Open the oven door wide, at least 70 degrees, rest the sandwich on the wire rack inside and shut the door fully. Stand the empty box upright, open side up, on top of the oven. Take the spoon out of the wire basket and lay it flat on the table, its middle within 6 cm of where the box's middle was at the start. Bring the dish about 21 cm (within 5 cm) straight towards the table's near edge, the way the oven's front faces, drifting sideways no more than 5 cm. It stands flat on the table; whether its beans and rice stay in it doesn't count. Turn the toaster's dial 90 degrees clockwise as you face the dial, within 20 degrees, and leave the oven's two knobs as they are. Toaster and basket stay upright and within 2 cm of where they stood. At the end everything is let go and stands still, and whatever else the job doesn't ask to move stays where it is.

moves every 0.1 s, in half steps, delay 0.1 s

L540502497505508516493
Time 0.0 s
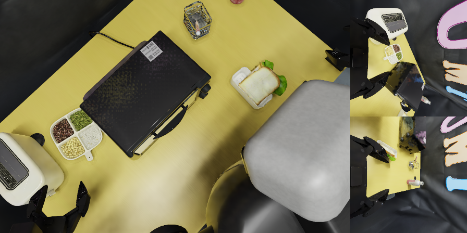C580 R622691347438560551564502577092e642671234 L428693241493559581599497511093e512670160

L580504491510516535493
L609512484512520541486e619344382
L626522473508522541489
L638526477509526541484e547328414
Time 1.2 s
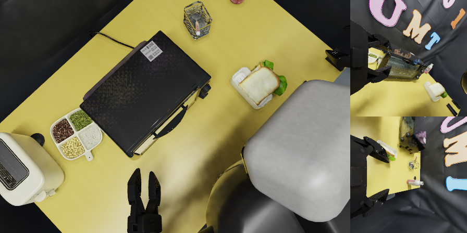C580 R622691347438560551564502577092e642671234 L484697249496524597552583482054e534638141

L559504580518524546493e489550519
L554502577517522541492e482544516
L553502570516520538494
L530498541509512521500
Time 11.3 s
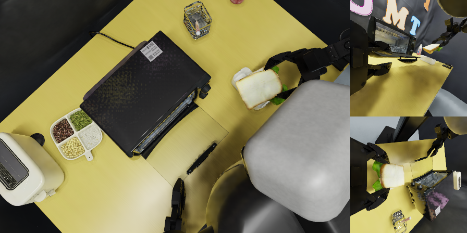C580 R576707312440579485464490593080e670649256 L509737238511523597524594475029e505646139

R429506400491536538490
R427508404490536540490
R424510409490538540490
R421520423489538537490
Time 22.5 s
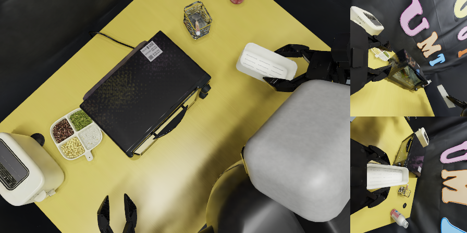C580 R565681321427562529538502592074e678626254 L460703228485514598585552505051e480624136

R361488493502492496490 L446542457503480449500
R367502494498494495490 L440544463503480449500
R372512492500496491490 L442546464503482449500
R373526495499498486490e261310718 L440546468504482450500e456532540
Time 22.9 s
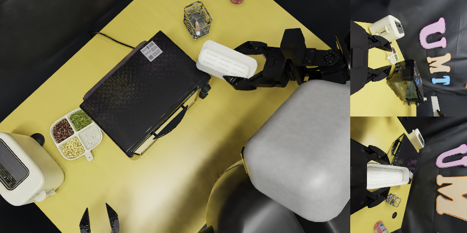C580 R537676320425560528536502593074e666616304 L443710220472518594595519524051e468630143

R354528489498498487490e238378665 L440548468504482450500e469520528
R337522482498496492490e252442609 L435546465505478446500
R348518479498494495490e302484554 L421548461506474442500
R378522490499496497490 L413550459508470436500
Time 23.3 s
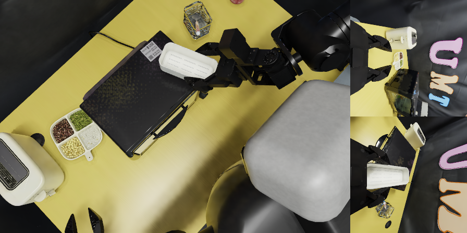C580 R509680320430566527536500593074e624593332 L430718215466524591593491537051e461633149

R396530494499498497490 L403554456509466430500e466458516
R444524494 L403552477511464429495e461458522
R481506497 L408544502514466432495e456462531
L427536551512478452477e465488531
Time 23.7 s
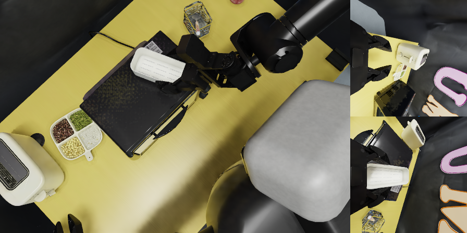C580 R493685319431567526535500594074e603595335 L412730208460537584572456554049e456628153

L445534580507490474479
L471520550503496490485
L490502515503500499494
L506504494
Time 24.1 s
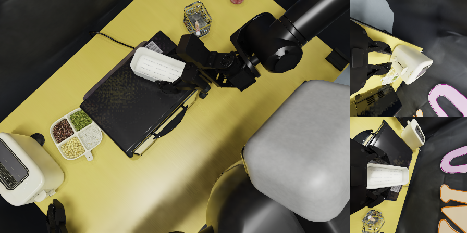C580 R493685319431567526535500594074e603595335 L402735219460540583559442557028e451628157

L507502495
L506502497
L505502498
L505502498
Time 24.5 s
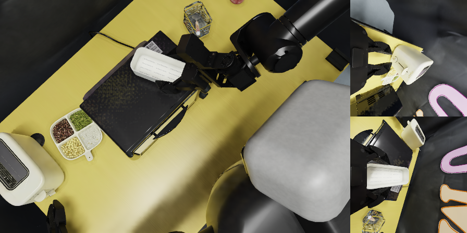C580 R493685319431567526535500594074e603595335 L402735218461540583559442556027e452629157

hold
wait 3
R500508500
R500518500
R499524497
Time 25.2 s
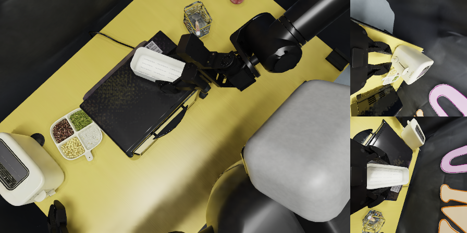C580 R493686319431567526535500593074e603595335 L403735218461540583559442556027e452629157

R502526496
R501518498500500500519
R503510499500500500519
R500502500500500500517
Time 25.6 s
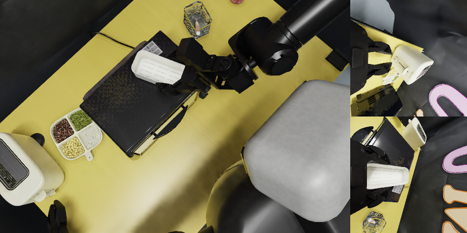C580 R493689319431567526535501594079e602598336 L403735218461540583559442556027e452629157

R500502500501500498509
hold
hold
hold
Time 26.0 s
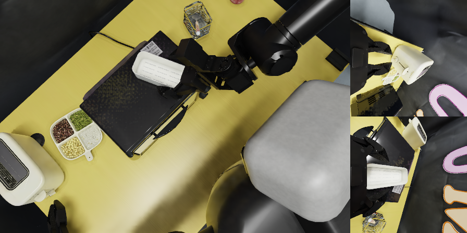C580 R493690319431567526535500594093e602597336 L403735218461540583559442556027e452629157

hold
R509466496
R519432494
R524426511494514499494
R530442528489526494494
R533466543487538491486
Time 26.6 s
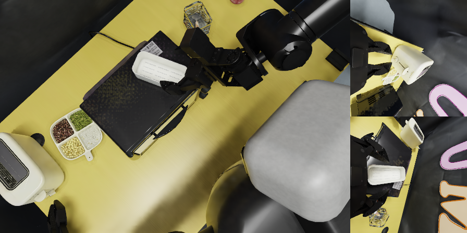C580 R497679320435570529542502591091e607591334 L403735218461540583559442556027e452629157

R534482555483548489489
R535494558481550489483
R533492561481550489488
R534496559480550487483
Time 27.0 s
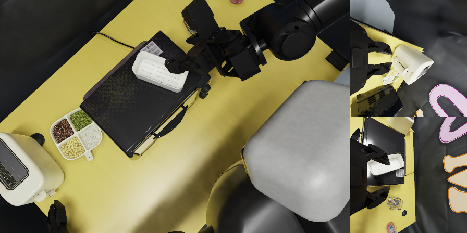C580 R506677331454580539571507570074e609588334 L403735218461540583559442556027e452629157

R534496559482550488488
R531504556482550488483
R530512550482550488488
R530532553483546489485e487542511
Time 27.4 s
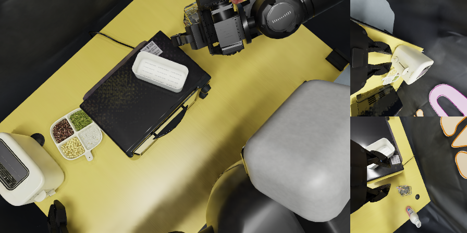C580 R513677344477589540592507538056e608589334 L403735218461540583559442556027e452629157

R533548557482540490489e495556513
R535590553484532491489
R535616553489526494493
R534624539492520493493
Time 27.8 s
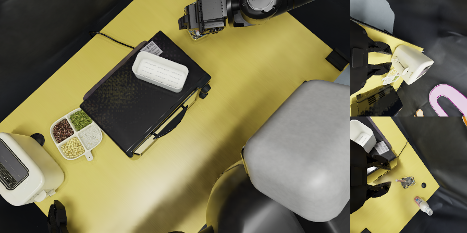C580 R519689355493594534599504511042e605599336 L403735218461540583559442556027e452629157

R532614533492518493495e491578504
R516564518496508495500e496554503
R508526502
hold
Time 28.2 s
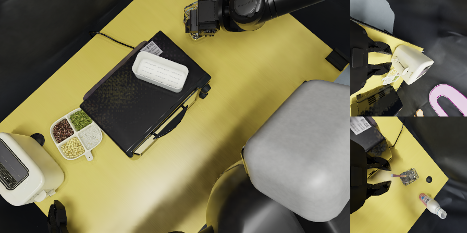C580 R524707361499595531600500502037e603610337 L403735218461540583559442556027e452629157

hold
hold
R500526512500506500500
R503550524500510500500
R506554519500506500500
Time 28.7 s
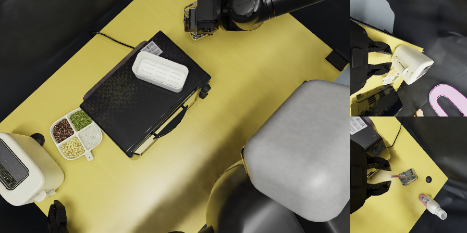C580 R524709363499595531600501499036e603612337 L403735218461540583559442556027e452629157

R504546514e496538498
R501538510500502500492e497536496
R501536507498502499492
R500518504498500499466
